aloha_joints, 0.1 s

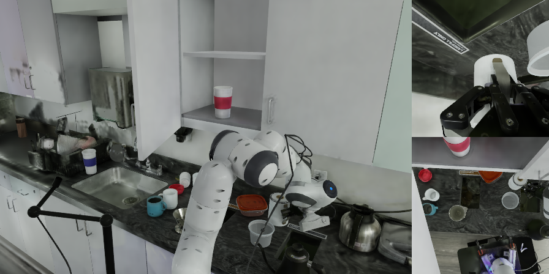R joints -79 14 44 -127 51 137 -116, 532 -248 118, 53 42 -74, -62 78 0, 20. Camera -708 -267 887, 90 30 -31, 31 -95 0
[-1.387, 0.237, 0.760, -2.217, 0.883, 2.383, -2.023, 0.23]

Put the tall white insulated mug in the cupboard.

[-1.389, 0.211, 0.760, -2.232, 0.891, 2.381, -2.016, 0.00]
